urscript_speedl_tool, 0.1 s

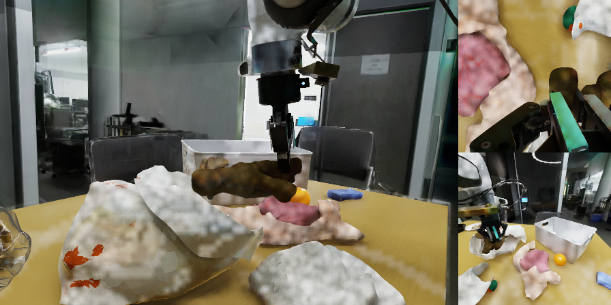R 110 105 578, 15 99 3, -26 7 -96, 17. Camera 294, 1 15 99, 100 -5 0

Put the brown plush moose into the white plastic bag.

speedl(in_tool([-0.117, -0.070, 0.040, 0.23, 0.64, -0.47]), a=5)
rq_move(255)
